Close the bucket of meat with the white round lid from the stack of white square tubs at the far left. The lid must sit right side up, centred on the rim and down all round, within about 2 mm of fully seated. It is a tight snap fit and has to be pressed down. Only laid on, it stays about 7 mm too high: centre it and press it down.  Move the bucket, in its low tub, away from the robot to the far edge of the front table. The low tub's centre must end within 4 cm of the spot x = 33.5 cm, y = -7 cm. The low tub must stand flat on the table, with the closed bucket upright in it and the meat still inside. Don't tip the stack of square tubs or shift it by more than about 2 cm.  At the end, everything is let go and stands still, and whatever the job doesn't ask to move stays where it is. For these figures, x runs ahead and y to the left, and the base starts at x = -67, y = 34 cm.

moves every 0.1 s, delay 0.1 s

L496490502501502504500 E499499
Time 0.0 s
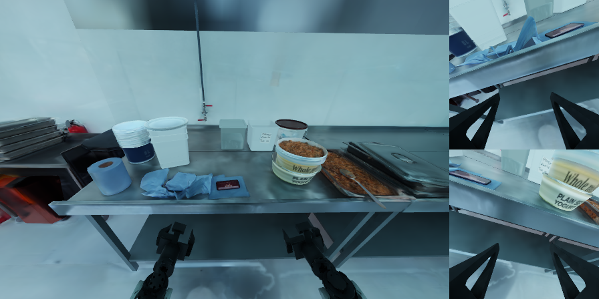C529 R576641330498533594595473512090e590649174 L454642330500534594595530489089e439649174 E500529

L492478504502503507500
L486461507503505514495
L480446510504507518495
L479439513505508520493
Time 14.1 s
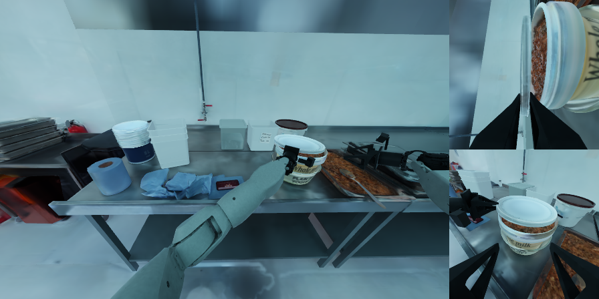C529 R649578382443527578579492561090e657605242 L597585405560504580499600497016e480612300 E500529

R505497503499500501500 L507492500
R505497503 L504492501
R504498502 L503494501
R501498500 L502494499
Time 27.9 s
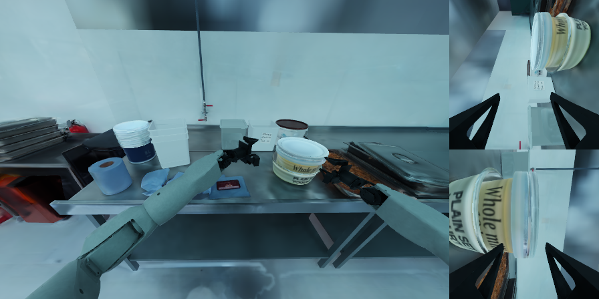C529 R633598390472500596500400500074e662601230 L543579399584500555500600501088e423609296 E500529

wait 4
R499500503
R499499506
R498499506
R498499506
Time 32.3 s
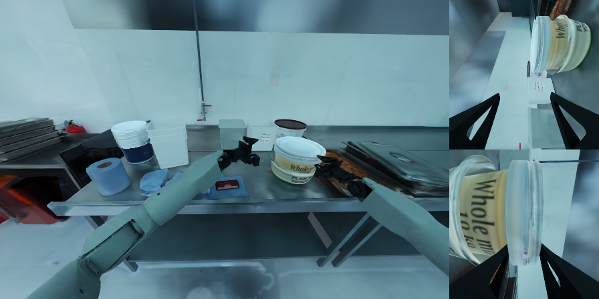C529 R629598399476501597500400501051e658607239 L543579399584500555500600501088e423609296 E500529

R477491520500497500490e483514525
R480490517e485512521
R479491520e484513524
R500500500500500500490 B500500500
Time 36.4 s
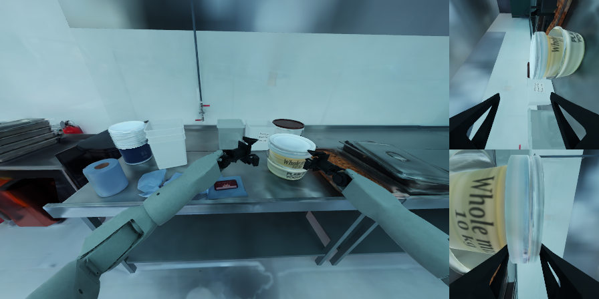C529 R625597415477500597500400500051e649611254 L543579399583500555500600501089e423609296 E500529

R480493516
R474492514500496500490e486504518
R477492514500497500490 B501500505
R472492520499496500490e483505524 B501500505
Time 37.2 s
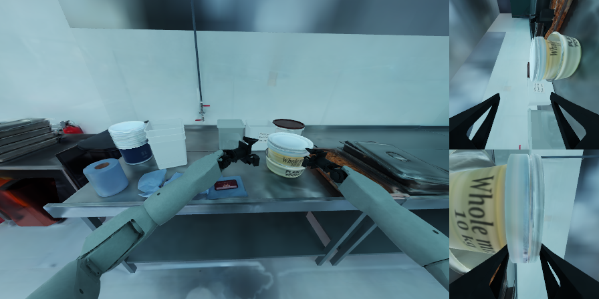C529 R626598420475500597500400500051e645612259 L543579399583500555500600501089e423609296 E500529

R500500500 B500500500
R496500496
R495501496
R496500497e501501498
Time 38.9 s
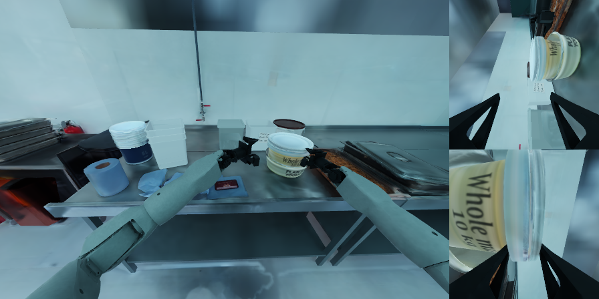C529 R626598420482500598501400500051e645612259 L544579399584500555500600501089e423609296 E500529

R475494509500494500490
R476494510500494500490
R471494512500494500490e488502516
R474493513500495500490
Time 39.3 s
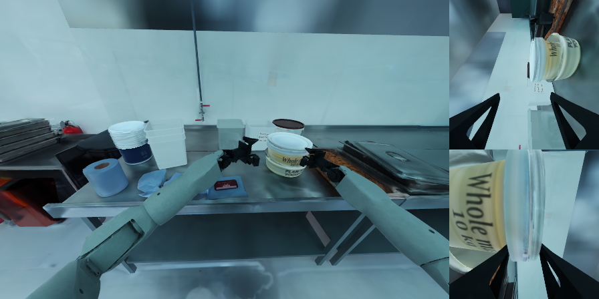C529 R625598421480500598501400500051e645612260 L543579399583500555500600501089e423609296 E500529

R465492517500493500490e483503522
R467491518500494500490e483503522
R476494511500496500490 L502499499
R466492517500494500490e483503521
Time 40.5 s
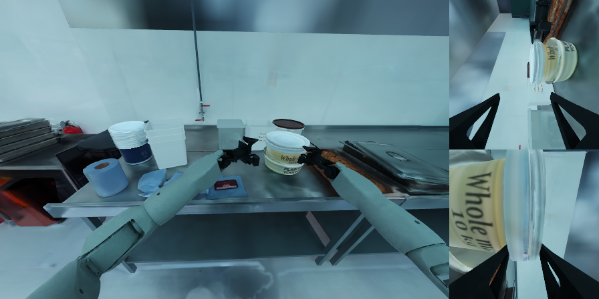C529 R625598427479500598500400500051e641611266 L543579399583500555500600501089e423609296 E500529

R472493514500495500490e484503518 B501500505
R470491516500494500490e482503520 B501500506
R471494516500495500490
R473494514500496500490
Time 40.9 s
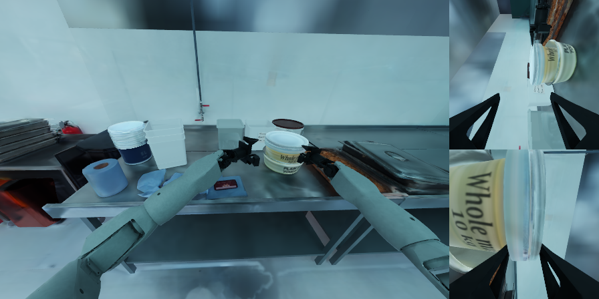C529 R625598430477500597500400500051e640611269 L543579399583500555500600501089e423609296 E500529

R467492519500494500490e482499523
R474493518500495500490
R471494524500493500490e478498528
R474494527500494500490e477497530
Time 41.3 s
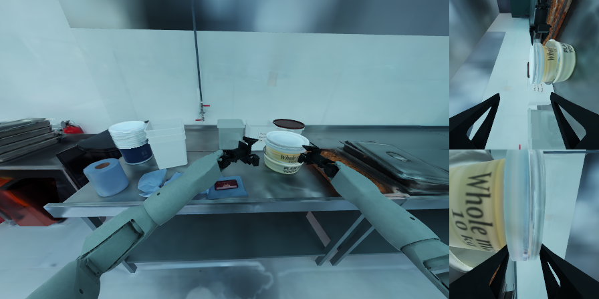C529 R626597431476500597500400500051e639611269 L543579399584500555500600501089e423609296 E500529

R480497521
R482498513
R478497515500496500490e486498517
R480497515
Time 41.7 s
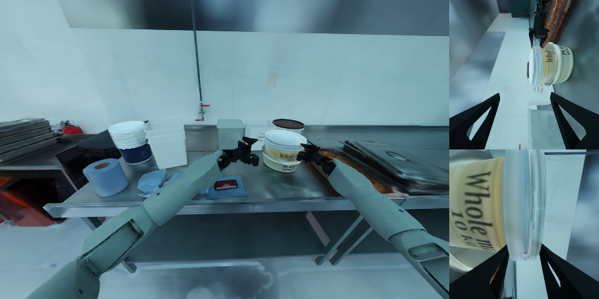C529 R626597436474500597500400500051e636610275 L543579399583500555500600501089e423609296 E500529

R481500512e488500512
R477497513
R479499509
R473498513e491502508
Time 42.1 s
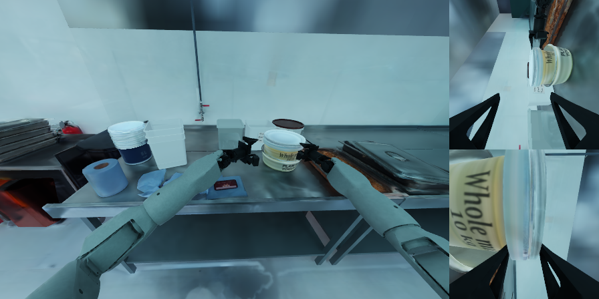C529 R626598438474500596501400500051e634609277 L543579399583500555500600501089e423609296 E500529

R500500500500500500490 B501500505
R500500500
R497501499
R493500500
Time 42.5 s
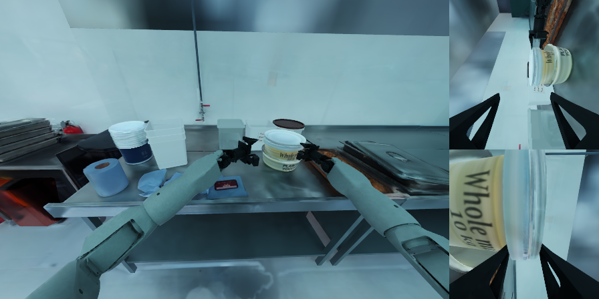C529 R627598438474500597501400500051e634608278 L543579399583500555500600501089e423609296 E500529

R493500499
R493500499
R492500500
R492500500
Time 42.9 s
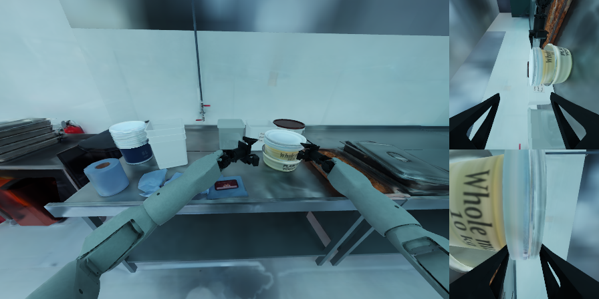C529 R627598438475499597501400500051e634608277 L543579399583500555500600501089e423609296 E500529

R492500500
R493500500
R493500500
R493500500
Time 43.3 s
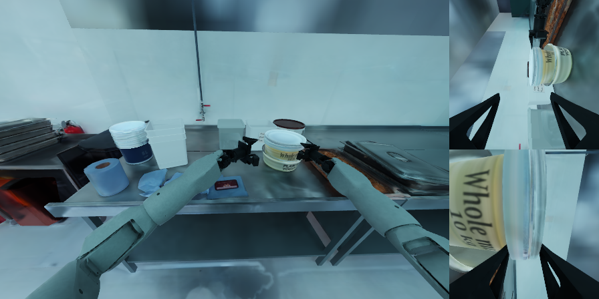C529 R627598438475499597501400500051e634608277 L543579399583500555500600501089e423609296 E500529

R493500500
R493500500
R493500500500498500540
R494500499500498500540
R495501492499498500536
R497509486496499499516
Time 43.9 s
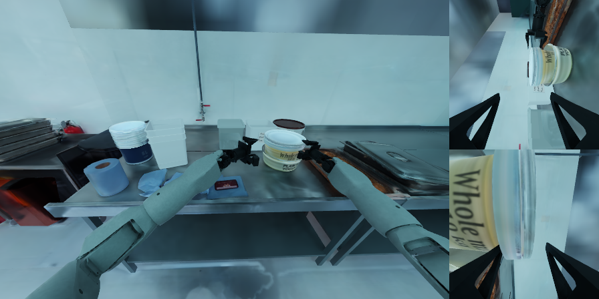C529 R627594438475495597502400496081e635609276 L543579399583500555500600501089e423609296 E500529

R502511475496499499500
R511511468496500498500
R519502465496501498500
R521492465496501498500
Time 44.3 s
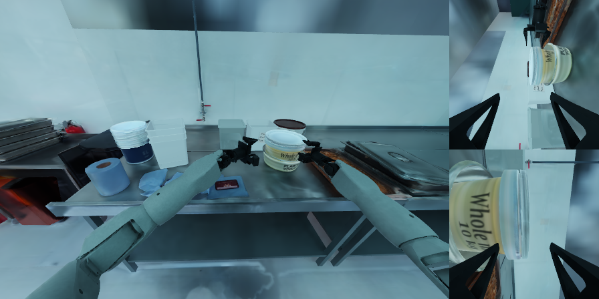C529 R625593429472495596503400496090e641610269 L543579399583500555500600501089e423609296 E500529

R517479466497501498500
R515471468497501498500
R510482481497501498500
R507499493496501498500
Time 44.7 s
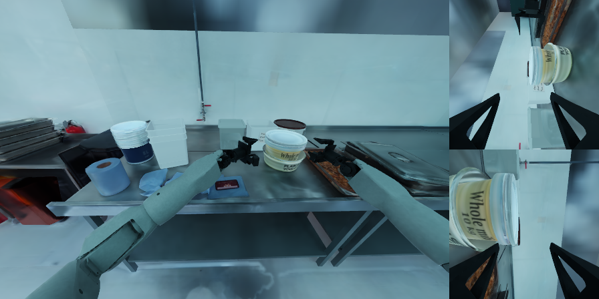C529 R630582416472495596502400496090e650606258 L543579399583500555500600501089e423609296 E500529

R504511500496501498500
R501514500495500499500
R502511500496500499500
R503510501497500499500
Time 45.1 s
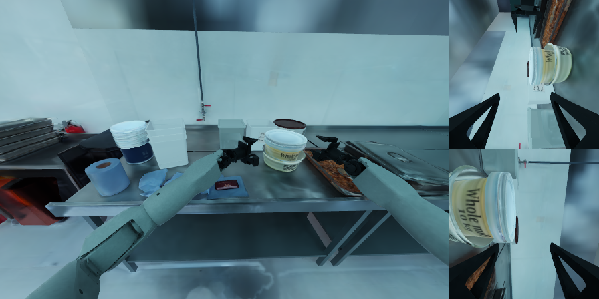C529 R630580415472496596501400496090e652605256 L543579399583500555500600501089e423609296 E500529

R502506501
R502504500
R500502500
hold
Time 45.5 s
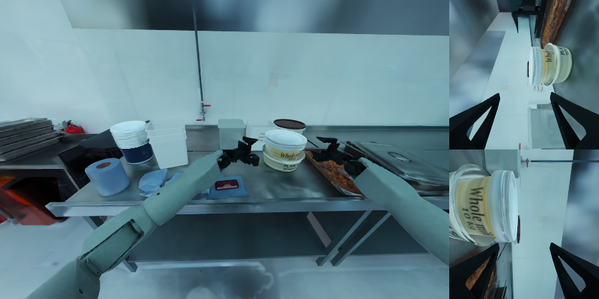C529 R631582415473498596501400498090e652605256 L543579399583500555500600501089e423609296 E500529

hold
hold
hold
hold
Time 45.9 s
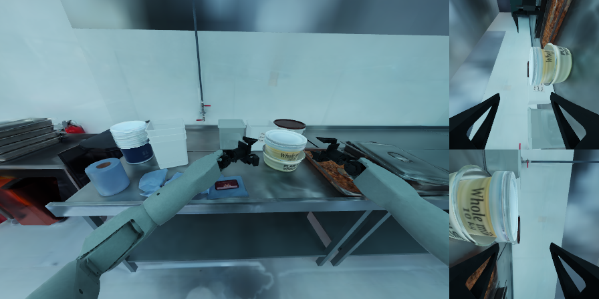C529 R631582415473498596501400498090e652605256 L543579399583500555500600501089e423609296 E500529

hold
hold
hold
hold
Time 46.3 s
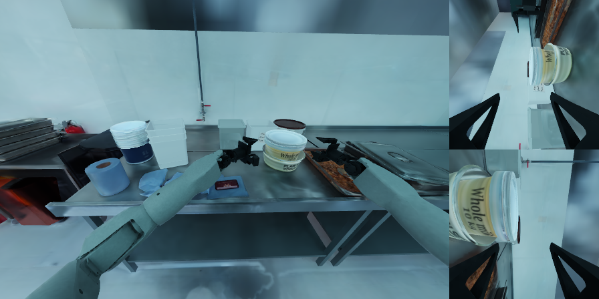C529 R631582415473498596501400498090e652605256 L543579399583500555500600501089e423609296 E500529

hold
hold
hold
hold
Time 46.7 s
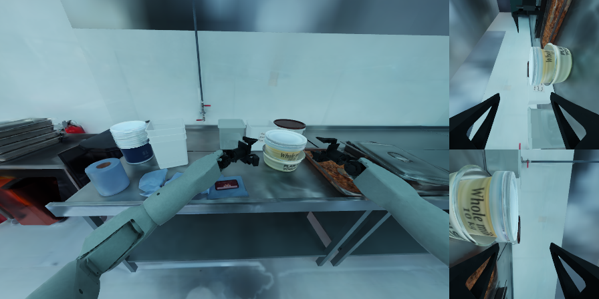C529 R631582415473498596501400498090e652605256 L543579399583500555500600501089e423609296 E500529

done
